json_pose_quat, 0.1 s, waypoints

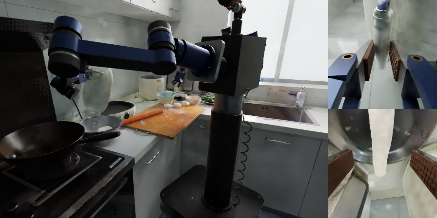R 714 -465 109, 44 -4 -90, 10 100 0, 69. L 657 390 349, 65 -76 1, 1 0 -100, 20. Camera -453 883 490, 66 -68 -32, -71 -70 0
{"right": {"position": [0.714, -0.465, 0.109], "rotation": [0.228, 0.048, 0.972, -0.010], "gripper": 0.069}, "left": {"position": [0.657, 0.390, 0.349], "rotation": [0.248, -0.240, 0.662, -0.666], "gripper": 0.020}}

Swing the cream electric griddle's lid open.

{"right": {"position": [0.714, -0.465, 0.108], "rotation": [0.226, 0.048, 0.973, -0.011], "gripper": 0.070}, "left": {"position": [0.655, 0.409, 0.348], "rotation": [0.244, -0.245, 0.649, -0.678], "gripper": 0.000}}
